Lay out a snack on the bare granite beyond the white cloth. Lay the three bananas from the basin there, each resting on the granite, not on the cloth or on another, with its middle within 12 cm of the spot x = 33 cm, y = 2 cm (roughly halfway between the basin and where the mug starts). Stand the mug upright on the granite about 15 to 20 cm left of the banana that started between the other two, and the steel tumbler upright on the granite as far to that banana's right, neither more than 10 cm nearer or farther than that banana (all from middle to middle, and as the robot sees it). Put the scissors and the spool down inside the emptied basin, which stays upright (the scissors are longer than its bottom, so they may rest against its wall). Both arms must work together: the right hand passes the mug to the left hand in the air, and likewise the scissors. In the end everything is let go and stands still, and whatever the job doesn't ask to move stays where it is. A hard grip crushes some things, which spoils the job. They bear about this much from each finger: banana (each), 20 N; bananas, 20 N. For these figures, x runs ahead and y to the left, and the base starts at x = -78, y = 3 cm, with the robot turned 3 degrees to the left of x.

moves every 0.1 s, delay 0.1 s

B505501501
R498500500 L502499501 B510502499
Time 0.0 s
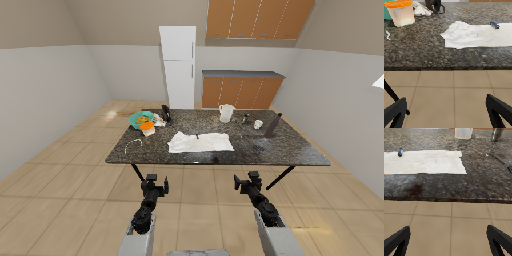C540 R576653332497537593600499503090e575642173 L453652326499536593600500501090e462642168 E500540

R498500500 L502499501 B514503498
L501499501 B518504498
B519504498
B520504498
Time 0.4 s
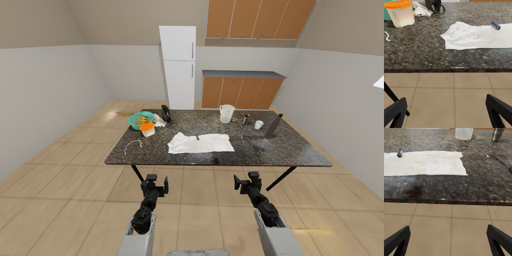C540 R578658330498537593600499503090e576647171 L455656325499536593600500501090e463646166 E500540

B520504498
B520505498
B520505498
B520505498
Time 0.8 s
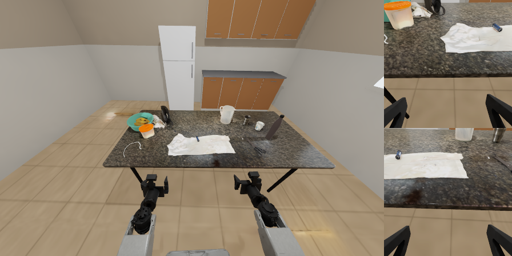C540 R578657330496537593600499504090e578646171 L455656323498536593600500502090e465646165 E500540

B520505498
B520504498
B520504498
B520504498
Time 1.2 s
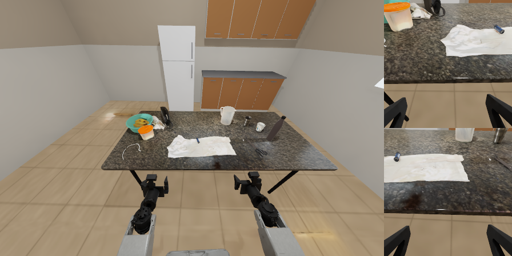C539 R575657329498537593600499503090e574646170 L452656324499536593600500501090e461646165 E500540

B520505498
B520505497
B520505497
B520505498
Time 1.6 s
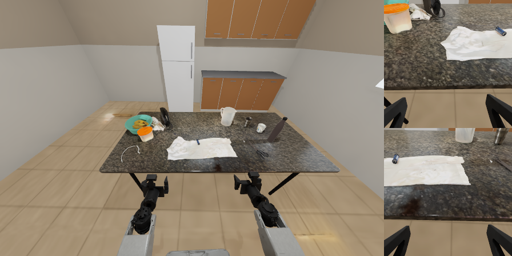C540 R582657325498537593600499503090e580646166 L459655320499536593600500501090e467645161 E500540

B520504498
B520504498
B520504498
B520505498
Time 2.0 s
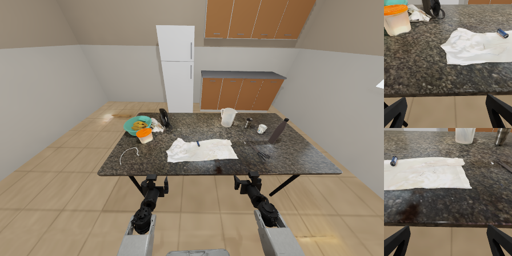C540 R574657328498537593600499502090e571646169 L451655325500536593600500500090e458645166 E500540

B520505498
B520505497
B520505498
B520504498
